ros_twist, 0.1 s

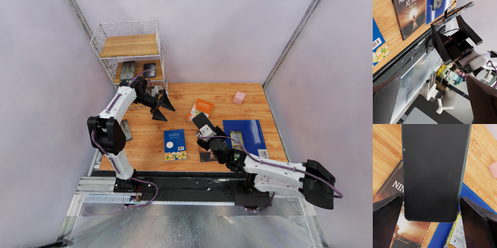R 247 -110 146, 89 28 -35, 43 -76 48, 76. L 315 116 239, -5 -85 -53, 11 -53 84, 84. Camera -114 11 864, 51 2 -86, 2 -100 -1

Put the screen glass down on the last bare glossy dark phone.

right_twist: {linear: {x: 0.008, y: 0.129, z: 0.036}, angular: {x: -0.20, y: -0.54, z: 0.45}}
right_gripper: {position: 0.061}
left_twist: {linear: {x: 0.000, y: 0.000, z: 0.000}, angular: {x: 0.00, y: 0.00, z: 0.00}}
left_gripper: {position: 0.084}
